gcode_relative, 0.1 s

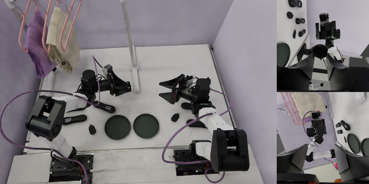R 289 -156 204, 59 79 -19, -25 -4 -97, 69. L 311 13 201, 21 -97 -9, 12 -7 99, 32. Camera -166 -26 967, 50 -1 -86, -5 -100 -1

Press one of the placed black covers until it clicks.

T1 G91 G1 X9.5 Y22.2 Z-16.9 A0.8 B-1.2 C7.3 S69.5
T2 G91 G1 X0.0 Y-0.5 Z-9.0 A0.2 B0.8 C-0.6 S21.5
